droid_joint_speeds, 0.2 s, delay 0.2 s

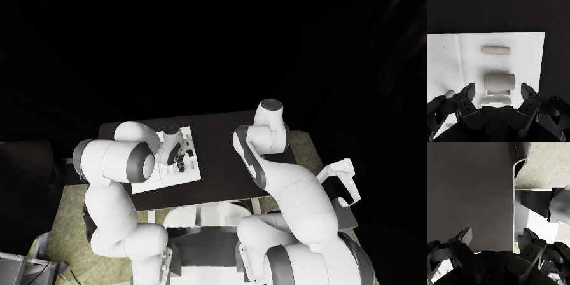R joints -1 -41 1 -155 1 112 44, 323 -249 309, -2 0 -100, -100 0 2, 85. L joints -3 13 -12 -145 7 158 15, 441 119 61, 1 -1 -100, -99 -15 -1, 76. Camera -175 -33 1194, 55 -3 -83, -6 -100 -1

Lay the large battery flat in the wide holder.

[0.00, 0.00, 0.00, 0.00, 0.00, 0.00, 0.00, 0.00, 0.00, 0.00, 0.00, 0.01, 0.00, -0.01, 0.00, 0.11]
